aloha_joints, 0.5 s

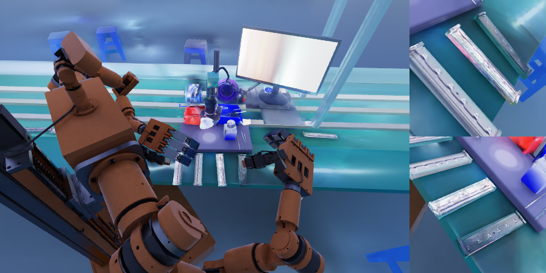R joints 117 -73 -56 -111 71 81 -1, 408 -306 264, -46 54 -70, -78 12 61, 114, tips -129 -32 146, -226 -161 109, -204 -194 106, -176 -220 93. L joints -128 -65 7 116 -85 27 -97, 226 -22 110, 40 -2 -92, 83 -41 37, 78, tips -132 53 134, -171 140 127, -146 168 126, -120 193 114. Camera 9 -557 845, 40 56 -72, 82 -58 0
[-2.228, -1.136, 0.121, 2.018, -1.488, 0.469, -1.687, 0.65, -0.132, 0.053, 0.134, -0.171, 0.140, 0.127, -0.146, 0.168, 0.126, -0.120, 0.193, 0.114, 2.035, -1.267, -0.973, -1.944, 1.247, 1.411, -0.020, 1.00, -0.129, -0.032, 0.146, -0.226, -0.161, 0.109, -0.204, -0.194, 0.106, -0.176, -0.220, 0.093]

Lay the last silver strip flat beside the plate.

done
